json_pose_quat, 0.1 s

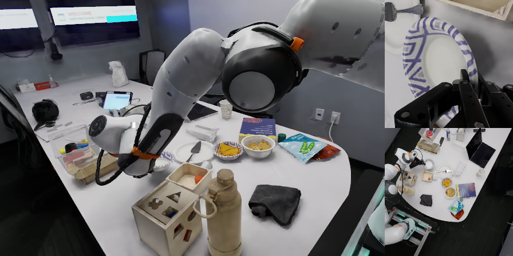R 724 219 80, 26 -50 -82, -40 72 -57, 13. Camera 30 534 592, 71 -56 -43, -65 -75 -9
{"arm": {"position": [0.724, 0.219, 0.080], "rotation": [0.066, -0.239, 0.925, -0.289], "gripper": 0.013}}

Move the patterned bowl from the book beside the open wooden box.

{"arm": {"position": [0.730, 0.238, 0.059], "rotation": [0.071, -0.242, 0.924, -0.288]}}
